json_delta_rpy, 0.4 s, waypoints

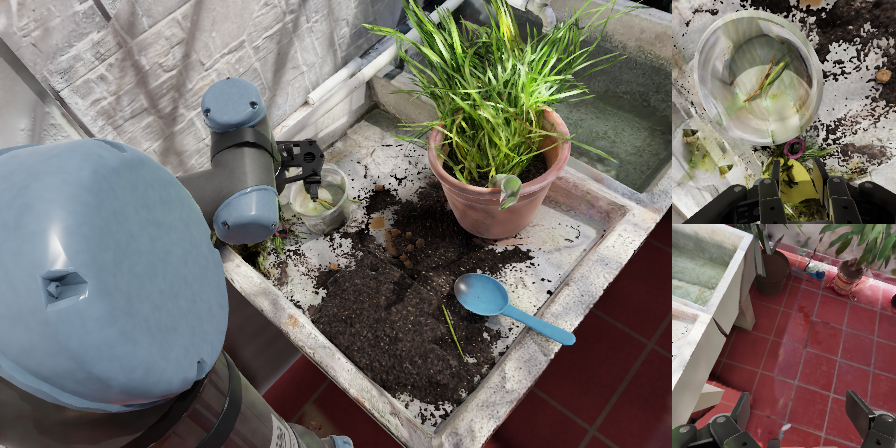R 368 -371 413, 47 -2 -88, -1 -100 2, 88. L 450 473 81, 11 23 -97, -84 -50 -22, 34. Camera 80 -2 753, 45 42 -79, 44 -87 -22

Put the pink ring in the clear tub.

{"left": {"position": {"x": 3.4, "y": 14.2, "z": -59.6}, "rotation": {"roll": -6.0, "pitch": -0.7, "yaw": -8.1}}}
